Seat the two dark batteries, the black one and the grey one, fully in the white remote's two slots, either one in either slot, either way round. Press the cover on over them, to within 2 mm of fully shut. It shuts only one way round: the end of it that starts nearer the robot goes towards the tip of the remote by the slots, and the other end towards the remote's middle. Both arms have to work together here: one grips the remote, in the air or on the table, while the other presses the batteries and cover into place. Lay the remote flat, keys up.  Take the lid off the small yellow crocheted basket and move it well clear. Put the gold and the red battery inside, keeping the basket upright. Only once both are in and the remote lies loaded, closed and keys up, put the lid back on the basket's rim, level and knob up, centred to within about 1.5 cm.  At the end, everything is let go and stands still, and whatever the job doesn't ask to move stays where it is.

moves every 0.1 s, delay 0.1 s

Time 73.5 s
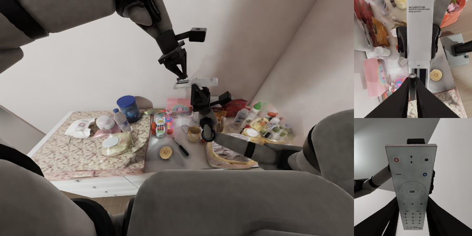C546 R516546339457410506526493596037e592583279 L508546344547588496474509404010e426509279

L500501498499501500506
L500501498500501500505
L500501498
L500501498
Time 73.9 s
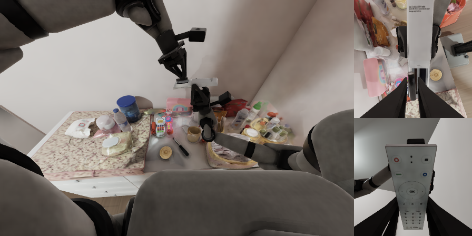C546 R516546339457410506526493596037e592583279 L508546344547588496474509404014e426509278

hold
L499494499
L498487499
L497489499505509507500
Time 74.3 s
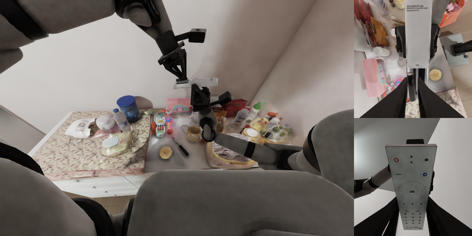C546 R516546339457410506526493596037e592583279 L507546343546588495473508404015e426508278

L496493502511516513500
L497496503512518515500
L499498500510517514500
L499498501507512510500
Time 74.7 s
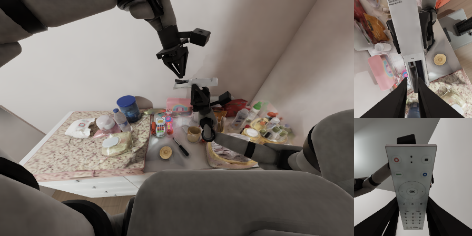C546 R516546339457410506526493596037e592583279 L505545344531595499453514413015e427507279

L500497501505507506500
L501497500503503503500e504491497
L500498500e504491496
L501494502
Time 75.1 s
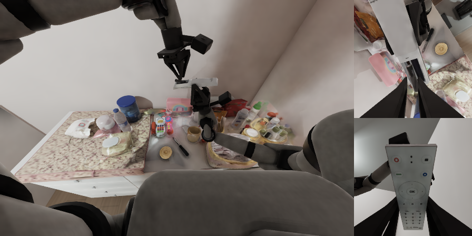C546 R516546339457410506526493596037e592583279 L504546343523597501444514419015e428506279

L502494502
L502495502
L501496502
L502497501
